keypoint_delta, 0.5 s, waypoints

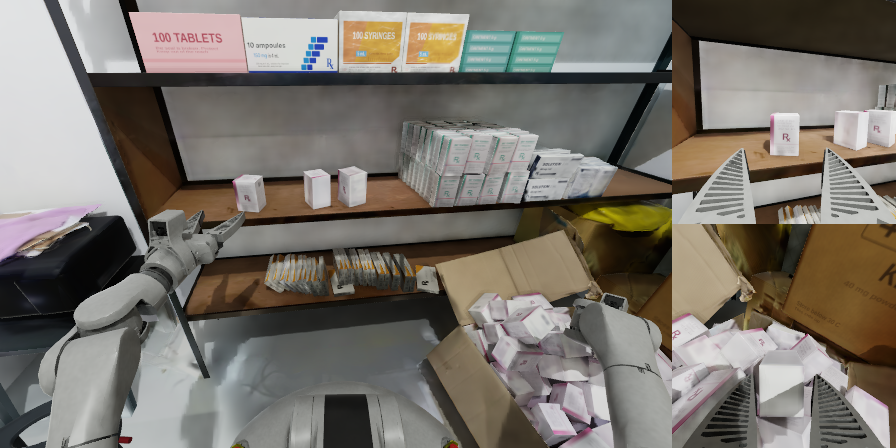R 739 637 465, 72 62 30, 57 -27 -78, 74. L -292 324 610, 11 1 99, 99 -2 -11, 99. Base. Camera 387, 0 49 87, 100 0 0

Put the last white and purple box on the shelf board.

R512510507508496491495501509 L500500500504500500495500500 B500500500
